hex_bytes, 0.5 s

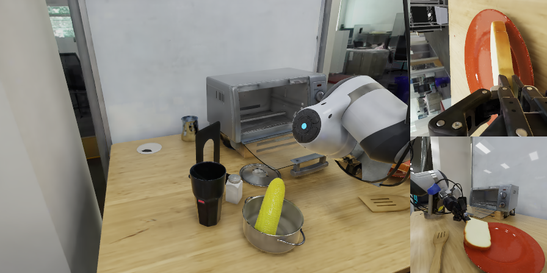R 459 336 593, 79 45 42, -40 89 -21, 10. Camera 407, -1 41 91, 100 3 0

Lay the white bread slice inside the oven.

7FD8007FD8017FC805FFF
